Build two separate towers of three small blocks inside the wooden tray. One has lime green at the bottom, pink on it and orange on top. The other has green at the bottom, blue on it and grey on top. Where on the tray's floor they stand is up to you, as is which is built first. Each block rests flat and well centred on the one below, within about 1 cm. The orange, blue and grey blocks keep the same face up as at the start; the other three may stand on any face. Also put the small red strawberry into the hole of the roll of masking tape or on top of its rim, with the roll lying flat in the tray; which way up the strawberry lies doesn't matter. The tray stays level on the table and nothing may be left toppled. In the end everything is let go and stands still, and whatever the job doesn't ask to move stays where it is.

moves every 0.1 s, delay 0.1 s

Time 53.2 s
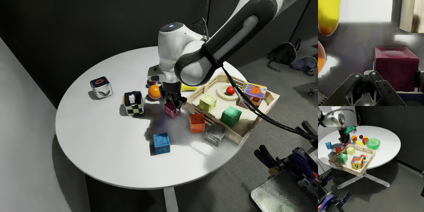C545 R502634373500600500567500426048e591502331

hold
hold
R499499498
R499489497
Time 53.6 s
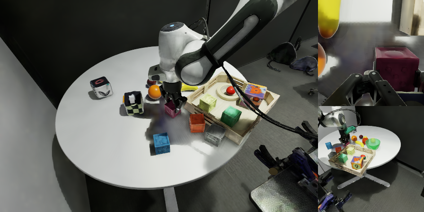C545 R502634374500600500567500426048e591502331

R499479497
R502459498
R506443498
R522436499
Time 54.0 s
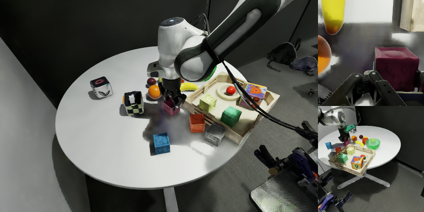C545 R501627374499600500567501425048e594498330

R537436500
R550453500
R556469500
R557482498
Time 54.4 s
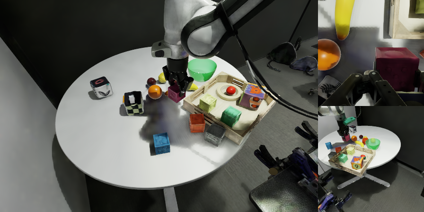C545 R509612377499600501566501425048e601488327

R540491495
R536496496
R535498497
R539499499
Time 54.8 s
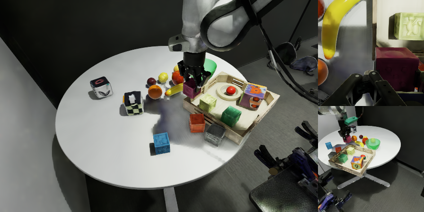C545 R524609378501600500566499425048e608481324

R530498499
R527501500
R521504499
R518506499
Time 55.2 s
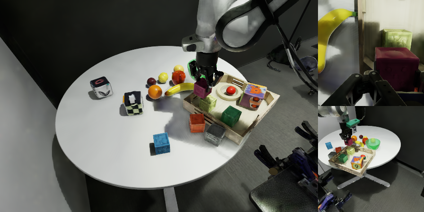C545 R535611378502600500566499425048e613477323

R516506500
R514504501
R509504502
R504504503
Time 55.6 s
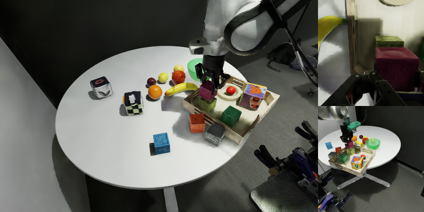C545 R540614378501600499566498425048e615477323

R501505503
R499506503
R498507504
R497508504
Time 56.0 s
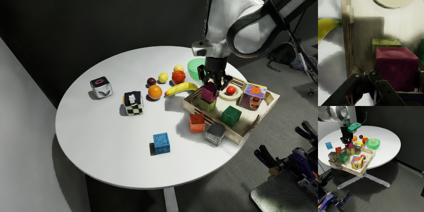C545 R542616377501600498566498425048e615477324

R496507505
R495506505
R494505505
R494504505
